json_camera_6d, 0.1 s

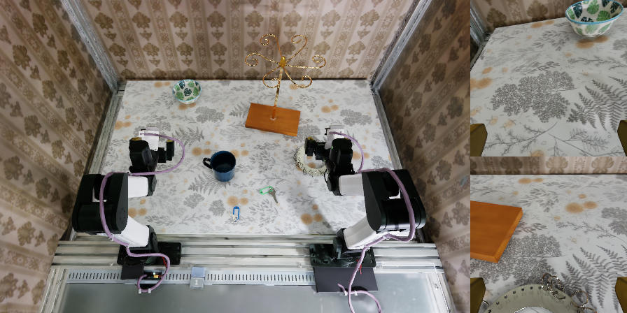R 323 -60 1031, 3 -59 80, 100 1 -3, 93. L -293 -58 1038, -6 -61 79, 99 5 11, 93. Camera 966, -2 -49 -87
{"right": {"position": [0.323, -0.060, 1.031], "rotation": [-0.012, -0.804, -0.594, 1.000, 0.007, -0.030], "gripper": 0.093}, "left": {"position": [-0.293, -0.058, 1.038], "rotation": [0.106, -0.790, -0.604, 0.992, 0.046, 0.114], "gripper": 0.093}}

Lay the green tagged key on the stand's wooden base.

{"right": {"position": [0.323, -0.060, 1.031], "rotation": [-0.012, -0.804, -0.594, 1.000, 0.007, -0.030], "gripper": 0.093}, "left": {"position": [-0.281, -0.059, 1.025], "rotation": [0.121, -0.801, -0.586, 0.992, 0.081, 0.094], "gripper": 0.053}}
